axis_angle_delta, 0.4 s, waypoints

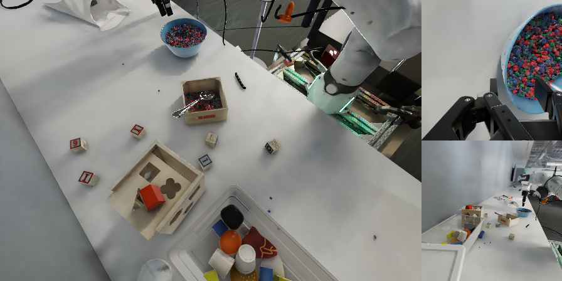R 606 305 100, -42 0 -91, -91 -1 42, 48. Camera -69 680 542, 33 -30 -89, -66 -75 1

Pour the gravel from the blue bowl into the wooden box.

position: -0.5 -0.5 -2.9; rotation: 0.18 -0.87 0.45 0.5; gripper: 4.9
